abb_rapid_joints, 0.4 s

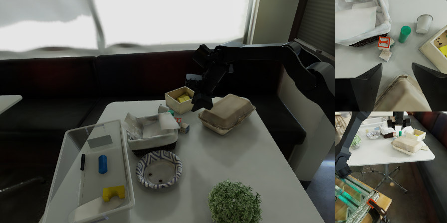R joints -12 137 125 -57 -19 -43, 549 -63 115, 41 24 -88, 56 -83 3, 51. Camera 202 478 523, 56 -61 -56, -77 -63 -7
MoveAbsJ [-12.3,136.5,125.2,-56.7,-18.8,-43.2], vmax, fine, tool0;
g_MoveTo 51.2;

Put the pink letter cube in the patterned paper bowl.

MoveAbsJ [-7.8,144.2,132.4,-55.5,-22.0,-50.0], vmax, fine, tool0;
g_MoveTo 50.8;
